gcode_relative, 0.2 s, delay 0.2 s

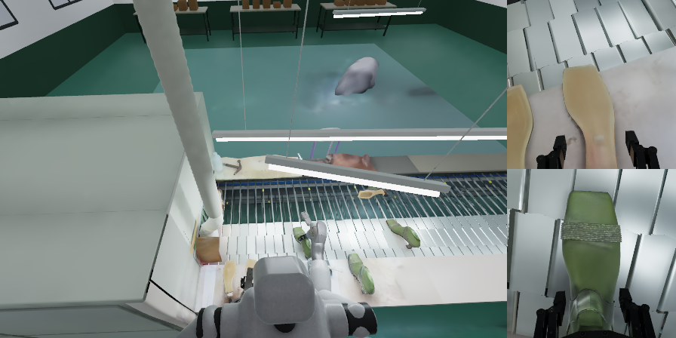R 492 -242 50, 26 5 -96, 22 -98 1, 59. L 240 111 97, 69 -14 -71, -23 -97 -3, 65. Camera -95 79 1362, 68 0 -74, -2 -100 -2

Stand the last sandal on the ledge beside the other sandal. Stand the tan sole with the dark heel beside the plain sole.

T1 G91 G1 X-0.7 Y0.1 Z-4.0 A0.0 B0.0 C0.0 S59.7
T2 G91 G1 X0.0 Y0.0 Z0.0 A0.0 B0.0 C0.0 S66.3
